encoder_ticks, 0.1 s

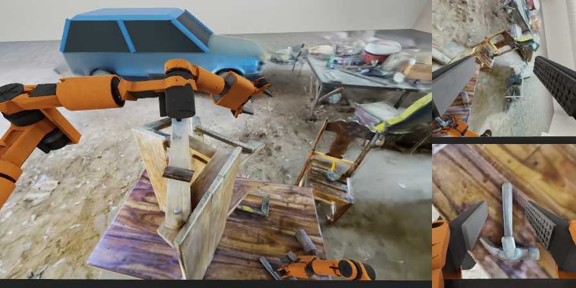R joints 95 -65 -107 -73 52 54 -37, 325 -280 104, 28 39 -88, 57 -80 -17, 51. L joints -12 89 -1 -85 -60 47 -118, 589 -141 763, 54 -66 -52, 0 -62 78, 71. Torso joints 240. Base. Camera 53 1 1061, 75 0 -66, 0 -100 0
3133,1310,829,1220,2643,2667,1627,51,1912,3066,2037,1076,1365,2580,707,71,240,0,0,2048

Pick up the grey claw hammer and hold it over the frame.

3098,1325,786,1213,2581,2614,1566,52,1912,3066,2037,1076,1365,2580,707,73,240,0,0,2048
